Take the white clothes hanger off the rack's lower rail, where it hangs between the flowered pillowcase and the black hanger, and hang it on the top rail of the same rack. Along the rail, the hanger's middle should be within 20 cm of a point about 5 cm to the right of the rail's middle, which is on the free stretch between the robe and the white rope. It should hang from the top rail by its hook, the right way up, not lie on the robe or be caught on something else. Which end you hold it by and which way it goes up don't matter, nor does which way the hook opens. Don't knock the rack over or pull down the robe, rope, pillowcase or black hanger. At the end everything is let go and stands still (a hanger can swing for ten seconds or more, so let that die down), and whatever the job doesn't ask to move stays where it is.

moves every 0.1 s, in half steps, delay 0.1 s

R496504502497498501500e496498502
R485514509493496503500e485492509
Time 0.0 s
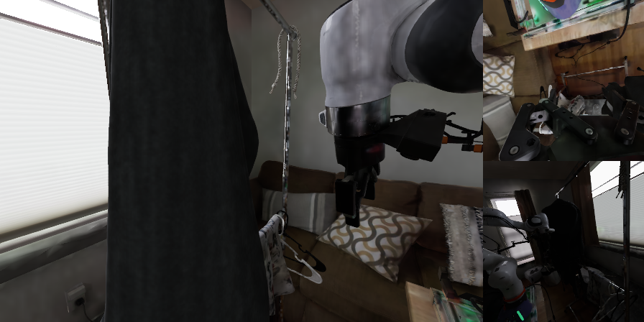C510 R560546340525595519431531435085e655466288

R466528519485492505500e468482520
R447546535476486508500e446472536
R431566551466482512500e421464552
R418584571460480517500e402460568
R415600591458482521500e385460583
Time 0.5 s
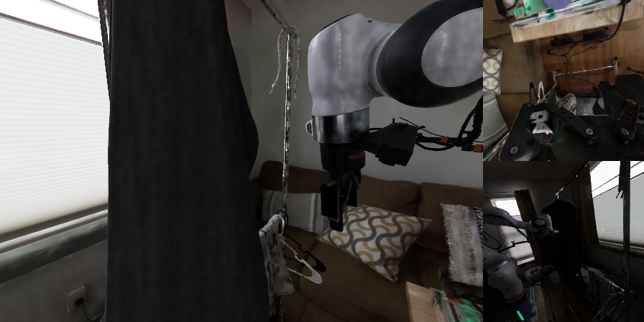C510 R552552344518598512435521427085e649463293

R416616612460482524500e373464601
R426630633465484528500e368474617
R440642652472488529500e365486632
R464654670479492529500e367500643
R492664683487496527500e373514649
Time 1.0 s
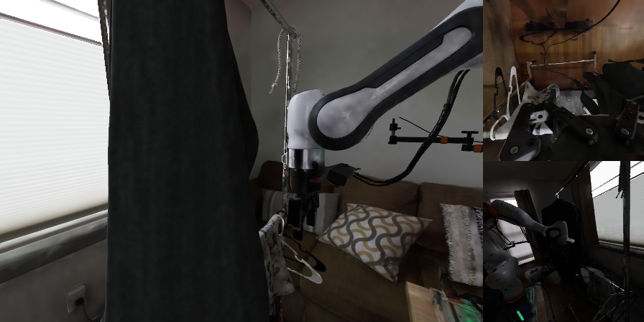C510 R540575367500600493441494420085e629458310

R524670692496498521500e380530653
R556674691504500517500e390544653
R583672682511500509500e405554648
R606664668514500504500e421562642
R619650648516500498500e435566630
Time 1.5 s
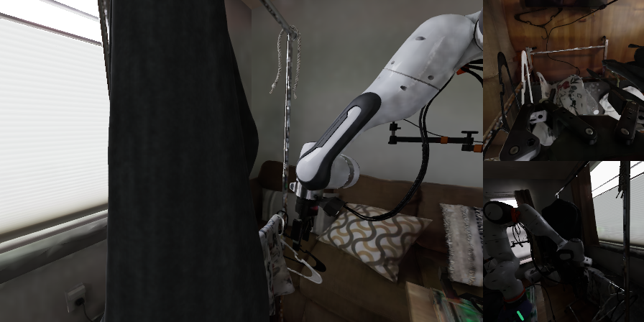C510 R551606400488599494441488420085e611463335

R622632624516498494500e451566613
R613608601514498493500e461560594
R592582576512498493500e472550573
R560554555509498494500e482536550
R527528536507498497500e489522528
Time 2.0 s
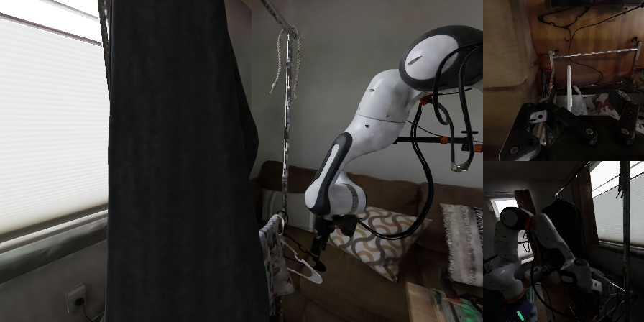C510 R574629419493600503440498420085e603472353

R506510523
R498500518
R496496514
R497496512
R497496512
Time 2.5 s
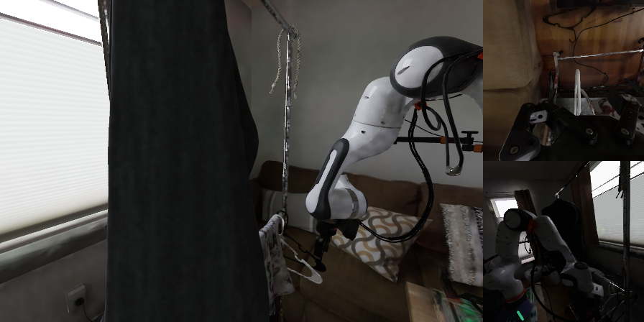C510 R576631421495600504440500420085e602475356

R499498509
R500500507
R502500504
hold
hold
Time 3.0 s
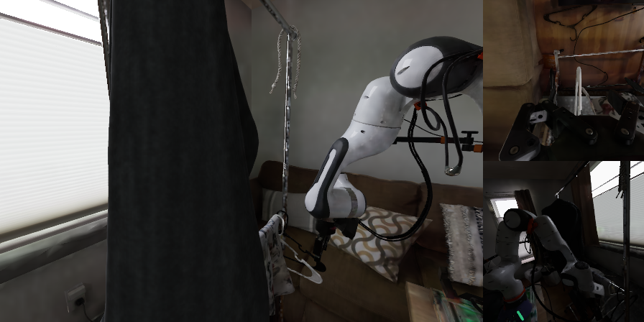C510 R576631423494600505441500419085e602475356

hold
hold
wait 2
R496528495497498501460
R494556491497498501460
R493582488497498501460
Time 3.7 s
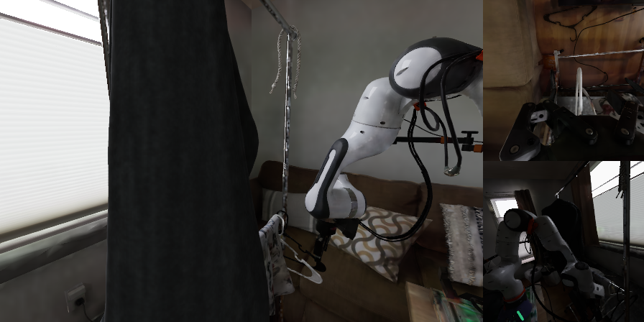C510 R576632422494600504441500419078e601476357

R492594490500498500463
R492578495500498500473
R491568499500500500482
R491556503500500500492
R492546505
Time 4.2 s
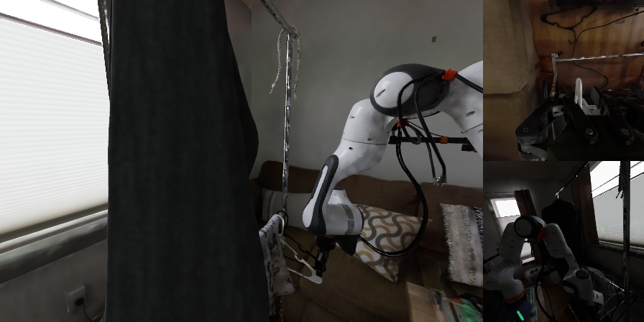C510 R576646420494600503442499419036e598484366

R492540505
R493528503
R493522503
R492520502
R492518502
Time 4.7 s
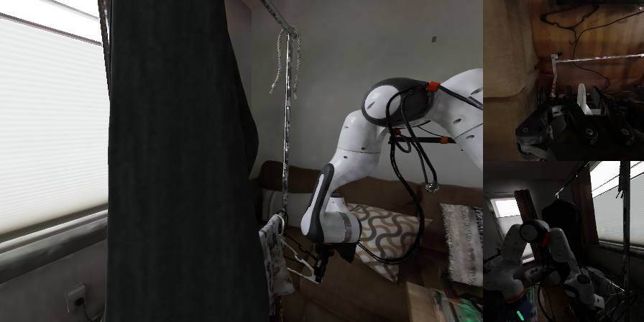C510 R576652420495600503442500419037e597490371

R493520500
R494520501
R494520501
R494516501
R493510500501500503464
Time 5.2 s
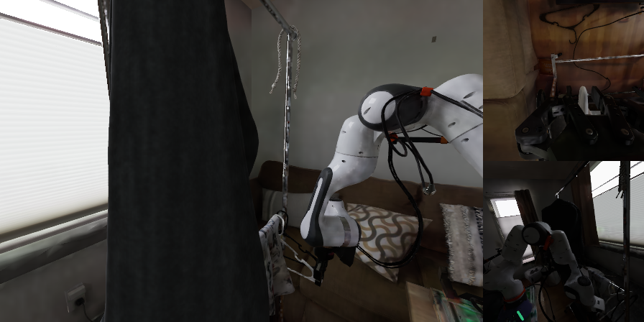C510 R576656420495600503442499419037e596492373

R493504500501500503464
R493500500501500503466
R494498501502500501476
R496498500502500501486
R496498500502498501493
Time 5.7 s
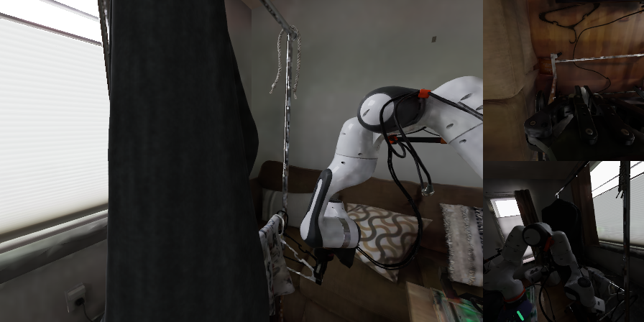C510 R576657421494600503442499419008e597493374

R497498498502498501493
R499500497500500500493
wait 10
R508474505500498500493
R515452514498496499493
R524424518499494497493
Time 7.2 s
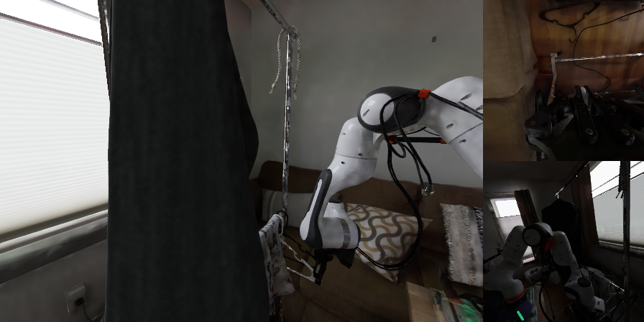C510 R575657421494600504442499419008e597493373

R527404517496490495493
R549390494492490490493
R567386470488490482493
R586386448485492479493
R593386434483494475493
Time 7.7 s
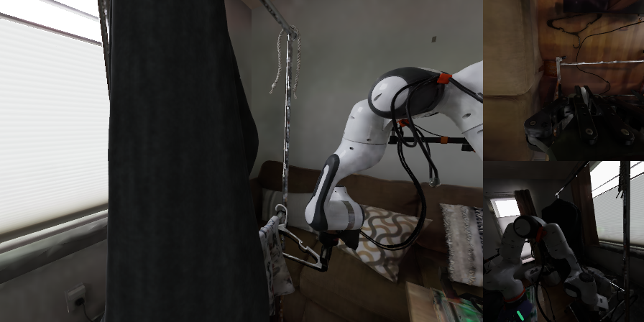C510 R584643424499600501445500416008e599483365

R589380429481498474493
R587372428481500474493
R577358433483502475493
R569350437483502475493
R562342440485502476493
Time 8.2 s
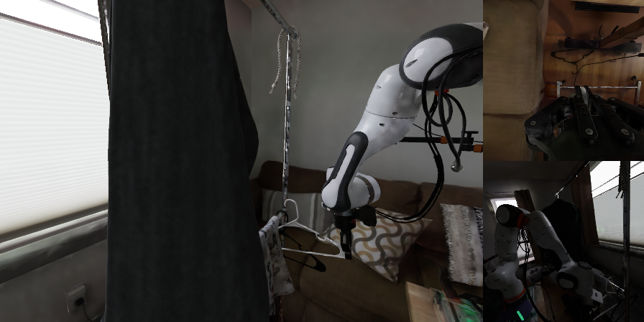C510 R602623415517598489448500414008e606469348

R557340444486502477493
R554338449489504476493
R554336454489504476493
R553334463491502477493
R552332471494502477493
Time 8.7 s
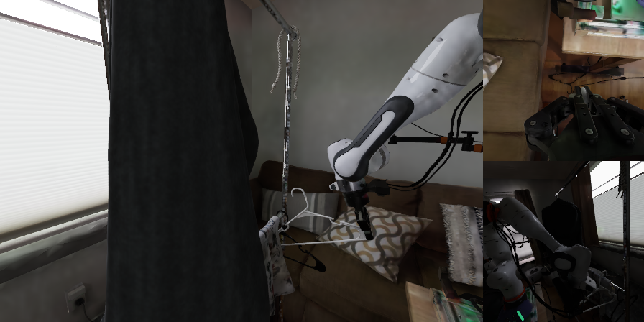C510 R612596405531592477448496415008e624460333

R546328480495502478493
R541328484498502477493
R530326493500502478493
R522324502501502479493
R507324514502502482493
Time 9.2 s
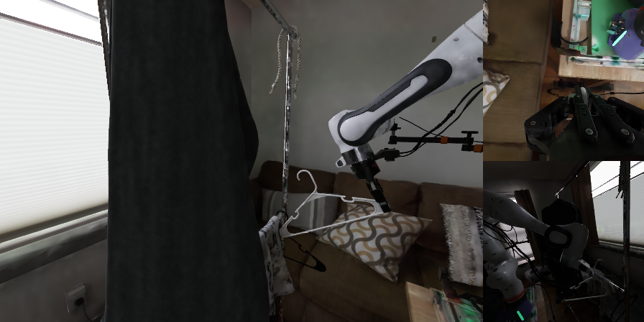C510 R618568400540587471448495415008e637458322

R499326523503504485493
R484328528505502489493
R473332528506502494493
R459336509508502503493
R449340491511502509493
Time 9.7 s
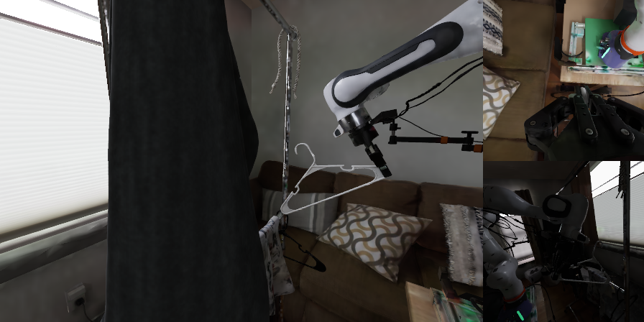C510 R615538402544585471448498415008e640458317

R442350460514500519493
R439358439518500524493
R439368418523502531493
R440378404526504533493
R443384397527506536493
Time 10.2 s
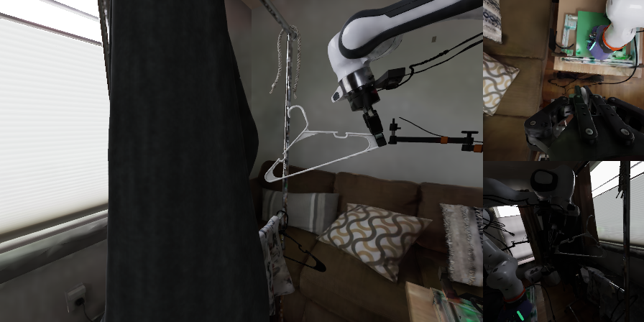C510 R603514393531593479450497413008e646459310

R445388393527506536493
R443392397525506535493
R441394400525506535493
R434390415523508534493
R426382431523508534493
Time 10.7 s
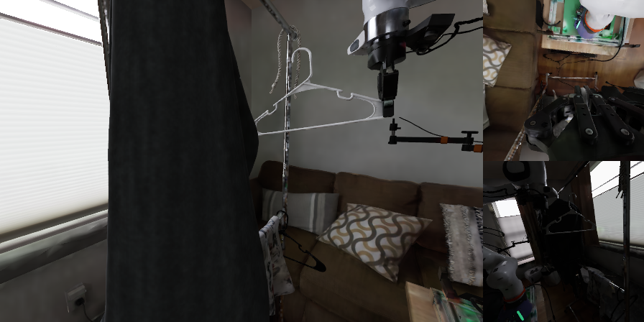C510 R591494373508599494452498412008e658465297

R414374459521508530493
R407368483520508527493
R403370511515508521493
R400372530511508519493
R407388545507508512493
